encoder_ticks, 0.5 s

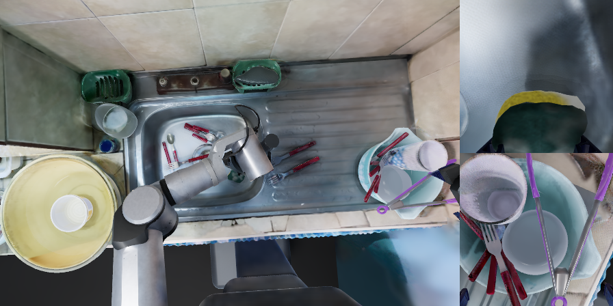R joints -75 -125 56 -136 -102 84 12, 230 -415 353, 14 -31 -94, -91 -42 0, 102. L joints -67 23 -69 -76 66 86 48, 316 38 42, -10 4 -99, -43 -90 0, 49. Camera 331 70 871, 5 0 -100, -7 -100 0
1191,623,2681,497,892,3002,2188,102,1289,2312,1260,1178,2804,3025,2592,49

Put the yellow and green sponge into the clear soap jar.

1191,623,2681,497,892,3002,2188,103,1269,2473,1304,850,2743,3122,2305,35
